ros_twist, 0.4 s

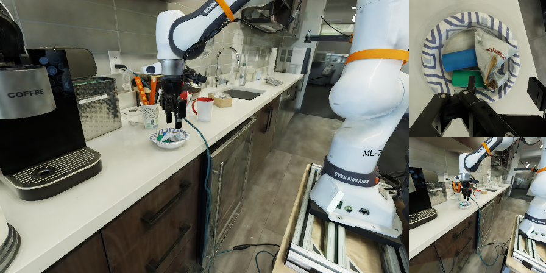R 538 130 95, -3 1 -100, -94 35 3, 66. Camera 86 637 351, 48 -77 -41, -84 -55 5

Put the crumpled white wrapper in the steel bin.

twist: {linear: {x: 0.001, y: 0.000, z: -0.061}, angular: {x: 0.01, y: -0.01, z: 0.00}}
gripper: {position: 0.066}
